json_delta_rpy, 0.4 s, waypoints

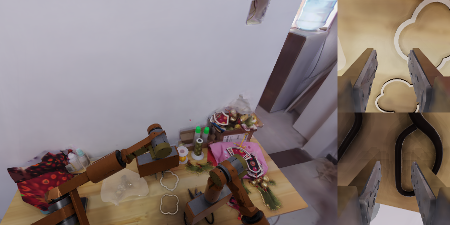R 498 -122 31, 0 -1 -100, 48 -88 0, 20. L 628 56 68, 0 1 -100, 33 -95 -1, 21. Base. Camera 291 -4 720, 75 3 -66, 2 -100 -2

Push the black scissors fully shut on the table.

{"right": {"position": {"x": -1.0, "y": 10.7, "z": 2.4}, "rotation": {"roll": -0.1, "pitch": 0.0, "yaw": -11.7}, "grip": 0.84}, "left": {"position": {"x": -39.9, "y": 36.2, "z": 54.5}, "rotation": {"roll": -0.6, "pitch": -0.5, "yaw": -0.2}, "grip": 0.71}, "base": {"forward": 0.0, "left": 0.0, "turn_left": -0.1}}
